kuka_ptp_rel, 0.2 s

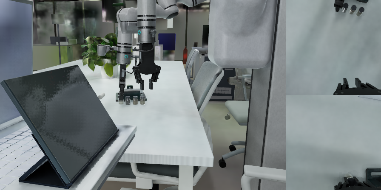R joints 80 112 -123 -30 -116 -75 206, 417 -59 35, 7 2 -100, 20 -98 -1, 18. L joints -63 -78 133 98 100 88 -187, 292 153 125, 0 0 -100, -90 -43 0, 25. Camera 207 1005 283, 11 -97 -22, -99 -11 0

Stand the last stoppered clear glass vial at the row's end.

R: PTP_REL {A1 -0.01, A2 0.33, A3 -0.03, A4 0.56, A5 -0.04, A6 0.41, A7 -0.23}
R: GRIP(8.3)
L: GRIP(25.5)
